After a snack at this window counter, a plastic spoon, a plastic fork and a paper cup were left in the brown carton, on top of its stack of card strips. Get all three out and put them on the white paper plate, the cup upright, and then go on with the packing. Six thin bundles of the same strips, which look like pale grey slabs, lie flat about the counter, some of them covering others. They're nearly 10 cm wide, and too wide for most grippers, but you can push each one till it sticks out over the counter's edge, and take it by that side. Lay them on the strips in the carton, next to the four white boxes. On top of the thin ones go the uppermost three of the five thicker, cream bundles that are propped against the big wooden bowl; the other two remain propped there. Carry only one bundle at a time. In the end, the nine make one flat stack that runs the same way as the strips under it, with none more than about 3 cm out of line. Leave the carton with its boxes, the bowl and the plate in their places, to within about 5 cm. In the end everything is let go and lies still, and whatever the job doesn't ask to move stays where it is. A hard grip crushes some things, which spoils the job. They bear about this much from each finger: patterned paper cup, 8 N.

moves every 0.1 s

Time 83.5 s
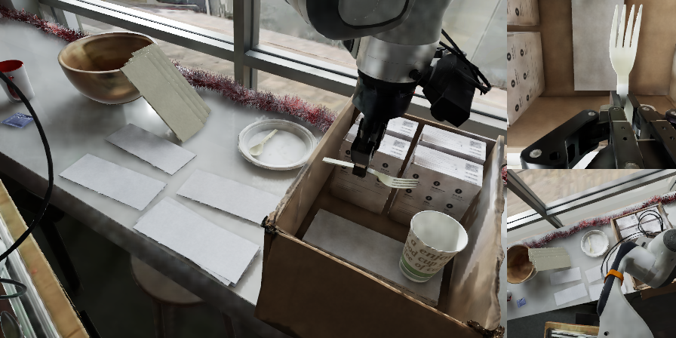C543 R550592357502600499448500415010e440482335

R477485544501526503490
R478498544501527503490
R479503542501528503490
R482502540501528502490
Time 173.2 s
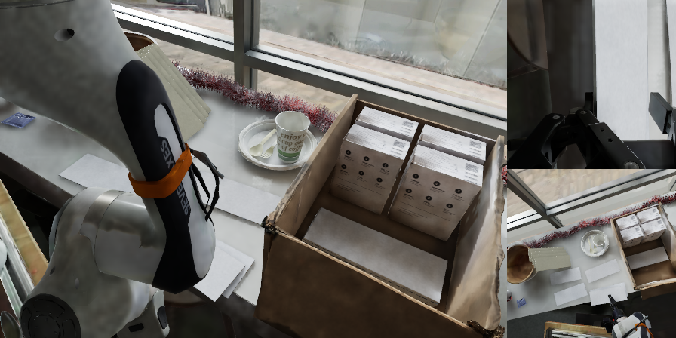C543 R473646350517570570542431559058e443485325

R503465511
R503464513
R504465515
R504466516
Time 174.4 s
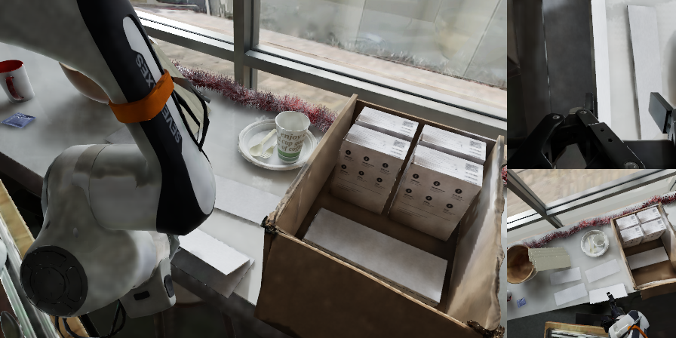C543 R475633355516570570542431559058e432476328

R499496502
R499498501
hold
hold
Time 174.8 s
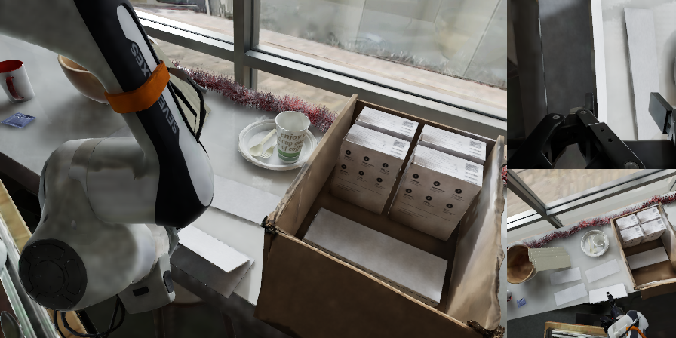C543 R475632356515570570542432559058e431475328

R500502499
R501502499
R501502499
R501502499
R501502499
R501502499
R501502499
R501502499500500500460
R501502499500500500460
R501502499500500500460
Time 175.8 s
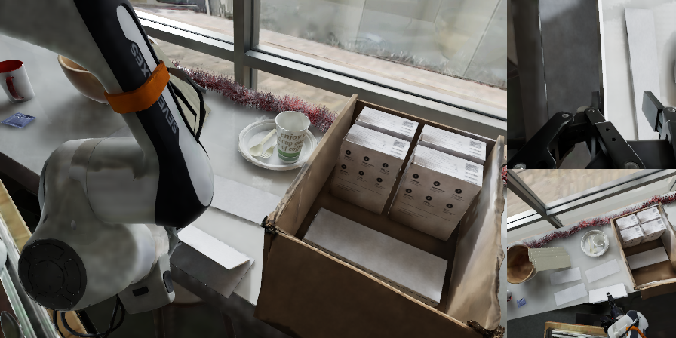C543 R475632356515570570542432559041e431475328

R501502499500500500460
R501502499500500500463
R501501499500500500472
R501501499500500500481
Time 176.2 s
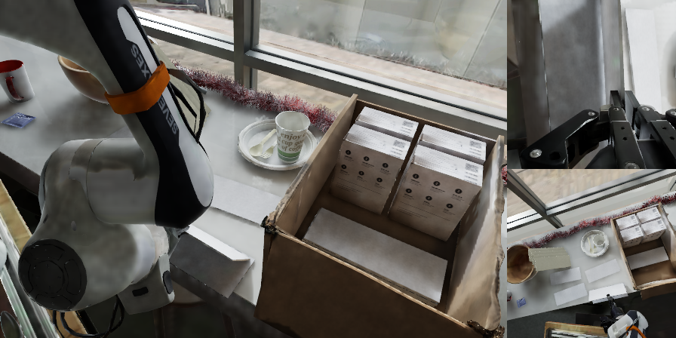C543 R475633355515570570543432559006e431476328

R502501499500500500490
hold
hold
hold
hold
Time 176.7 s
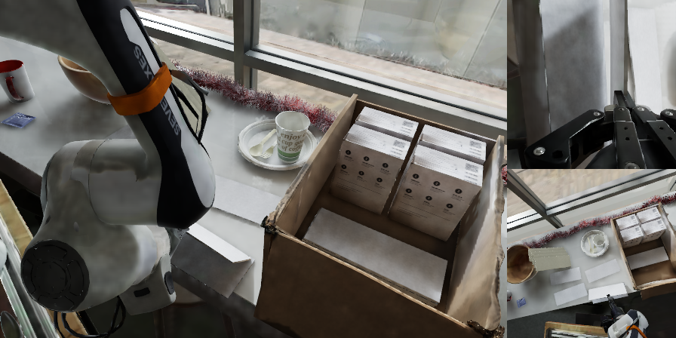C543 R475633355515570570543432560002e431476328

hold
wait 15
R498476504
R498454506499499501497
R502434515496499502497
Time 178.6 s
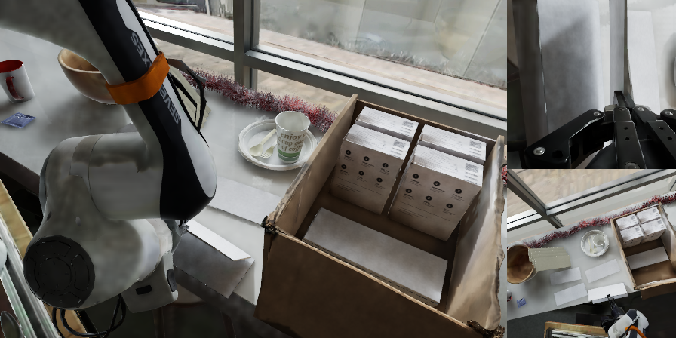C543 R475629356512570570543433560002e427474328

R506421523493500502497
R507416531490500502497
R506416535488499502497
R505419534488499503497
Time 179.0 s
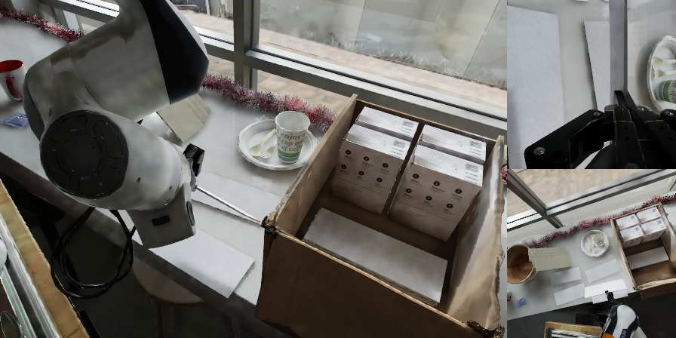C543 R480607364507576564545440567002e404465330

R505423532488500503497
R509427528488501503497
R514429528489501503497
R528436524491500504497
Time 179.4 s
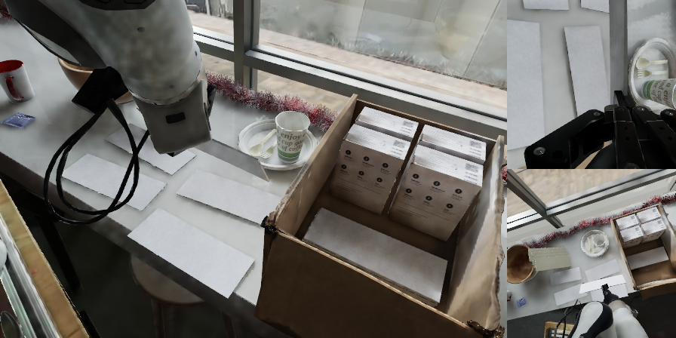C543 R484586372504585553546452574002e386463331

R541444518492499505497
R548463507494499505497
R551480500496499505497
R552495497497499506497
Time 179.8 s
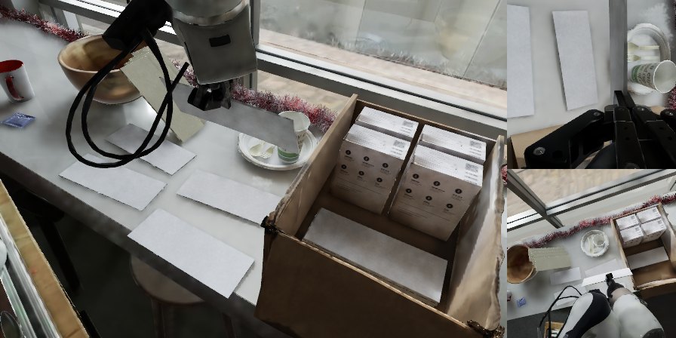C543 R497573372503589546547458578002e388463332

R538503500499498506497
R539505501499498506497
R540504500499498505497
R546502498499498504497
